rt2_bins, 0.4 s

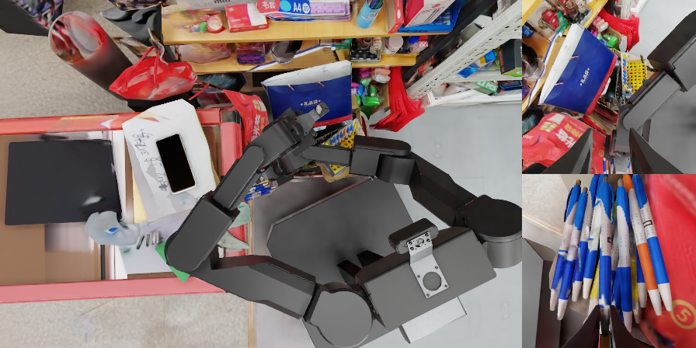R 373 185 276, -1 49 -87, 100 4 2, 8. L 421 62 676, 11 -56 -82, -98 -18 -1, 29. Camera 289 255 1654, 7 -4 -100, -43 -90 0

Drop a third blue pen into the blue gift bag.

0 126 127 138 129 129 128 248 128 128 128 128 128 128 178
